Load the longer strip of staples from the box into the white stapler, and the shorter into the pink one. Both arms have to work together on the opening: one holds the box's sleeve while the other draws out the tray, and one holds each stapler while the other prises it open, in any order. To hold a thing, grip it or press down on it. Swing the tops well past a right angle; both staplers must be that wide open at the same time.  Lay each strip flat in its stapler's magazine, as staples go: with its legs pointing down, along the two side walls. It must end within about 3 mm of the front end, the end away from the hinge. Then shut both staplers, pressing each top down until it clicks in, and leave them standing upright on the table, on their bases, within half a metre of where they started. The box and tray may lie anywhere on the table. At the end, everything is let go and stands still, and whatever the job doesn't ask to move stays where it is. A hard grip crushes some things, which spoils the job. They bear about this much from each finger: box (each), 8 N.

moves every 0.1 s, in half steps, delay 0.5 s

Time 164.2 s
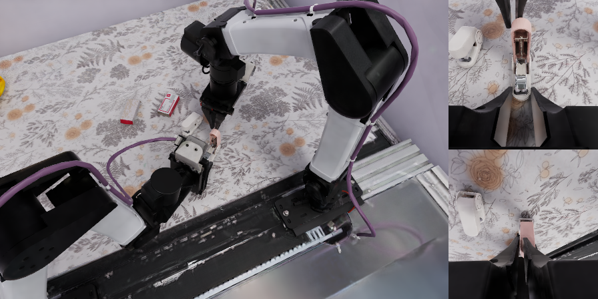C561 R490659351499600503589502454008 L484670336547526584587500451027

R502518470
R501520474
R501518478
R499520482
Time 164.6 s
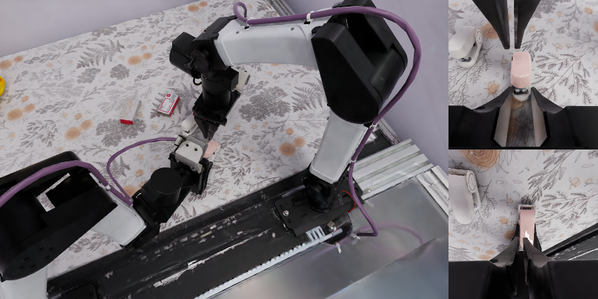C561 R487659345499600502588502453008 L484670336547526584587500451027

R499522484
R501524486
R501526484
R499528484
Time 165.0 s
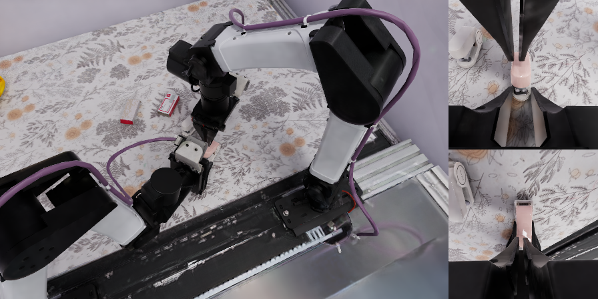C561 R487660342501600501588500452008 L484670336547526584587500451027

R499528484
R501526486
R503522488
R503520488
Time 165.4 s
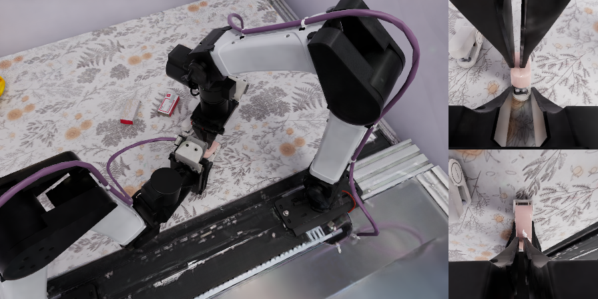C561 R486662341500600502588501452008 L484670336547526584587500451027

R503520488
R503520488
R503518488
R502510492
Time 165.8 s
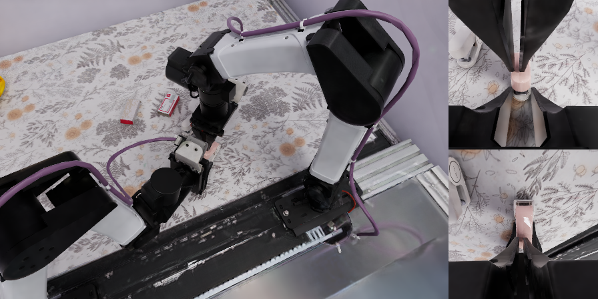C561 R486662340500600502588501452008 L484670336547526584587500451027

R502506494
R502504496
R502504496
R502504496
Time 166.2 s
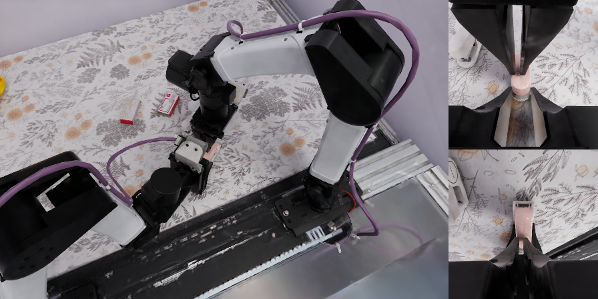C561 R486664340500600502588501452008 L484670336547526584587500451027

R502504496
R502502496
R502502496
R502502496
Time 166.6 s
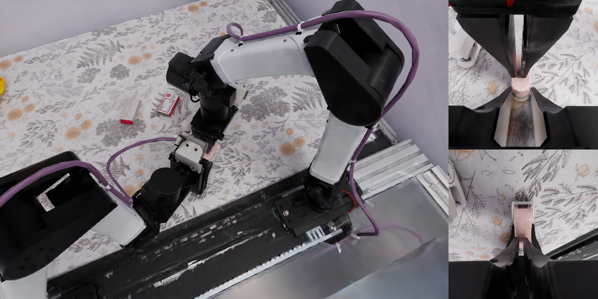C561 R486665339499600502587501452008 L484670336547526584587500451027

R502502498
R504500498
R504500498
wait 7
L500500500500500500524
L500500500500500500524
L500500500500500500521
hold
hold
hold
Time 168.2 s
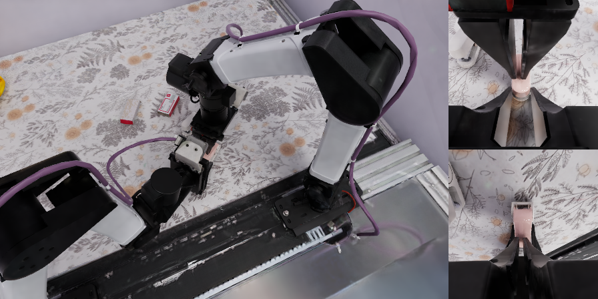C561 R486665339500600501587501452008 L484670336547526584587500451028

hold
R500486504 L494494492
R502474504 L491486482
R502462506 L485480473
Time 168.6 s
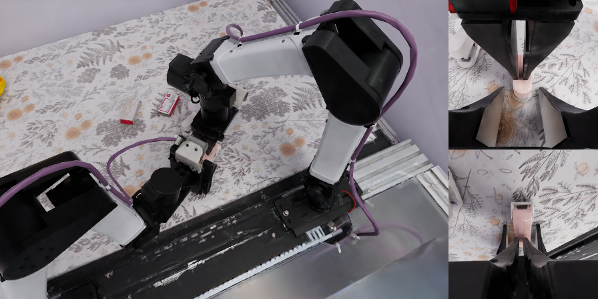C561 R486665339500600500587500452008 L484670336547526584587500451049

R499452510 L482484463
R501442518506500506512 L474490465
R505440524508500508512 L470494464496500506500
R512438533509500510530 L453490470494498508514
R516436539509502510522 L443482473492498508514
R518440539509500510536 L433476477492500510517
R516446537509498510522 L429478480490500509508
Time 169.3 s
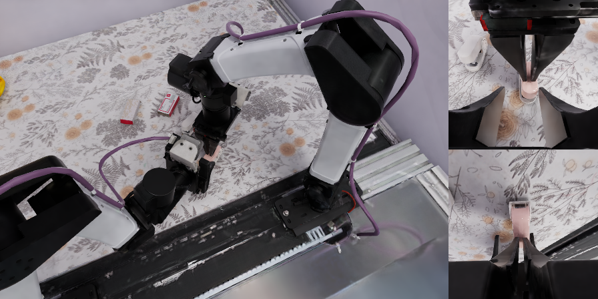C561 R489663337504600498588495452011 L483663334548522585587498451049

R510450533509498510515 L435494479487502513505
R502456530509498510500 L451518476485504517500
R502456530511498511508 L471544475483506519500
R504454532511498511508 L483560475481506519500
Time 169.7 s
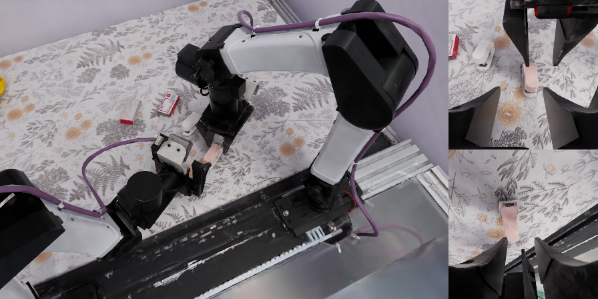C561 R493659339504600497587495451043 L478656331548519586587497452064

R504454534511498513506 L487564477481504517500
R504454534511500513500 L487558481485504515500
R500458532511498511500 L487550483487502513500
R498460530511498511500 L487548483487502513500
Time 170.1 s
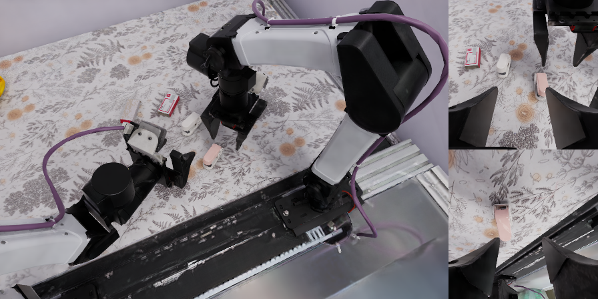C561 R498656340505600496587494451062 L470645332547515587588496453069

R496460530511498511500 L489542487489500511500
R496460532513500511500 L492530492492500508500
R494460532513500511500 L496520496496500504500
R491464530513500513500 L498512498
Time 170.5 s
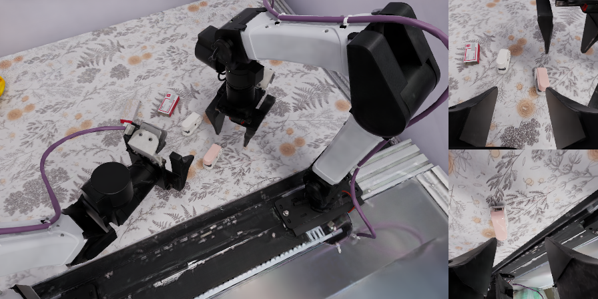C561 R502653342505600496587494451069 L470647330548519586588497452069

R487466529513500511500 L500506500
R485470527513500511500
R483470527513500511500 L502494502
R483470527513500511500 L502494502
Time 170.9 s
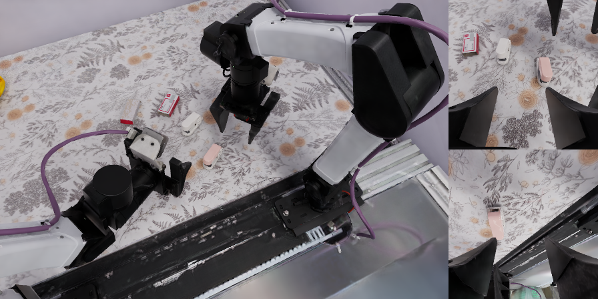C561 R504652342505600495587493452069 L468651329547524585587499452069

R483470527513500511500 L502494502
R485474523511500511500 L502494502
R491484516508502506500 L502494502
R498496510 L502494502
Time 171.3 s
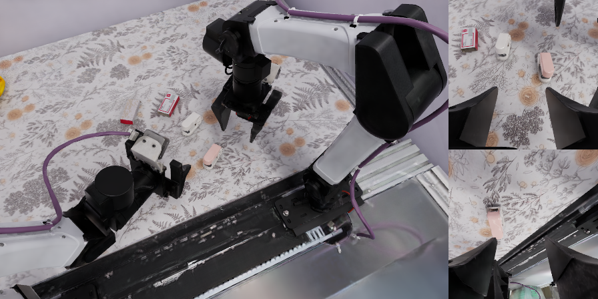C561 R504651343505600495588494452069 L468653328547526584587500451069

R498502506 L502494502
R498502504 L502494502
R498502504 L502496502
R496502504 L502496502
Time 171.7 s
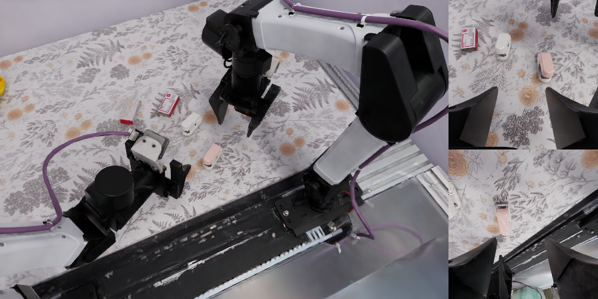C561 R502648345501600500588499452069 L468653328547526584587500451069

R496502502 L502496502
R498502502
hold
hold
hold
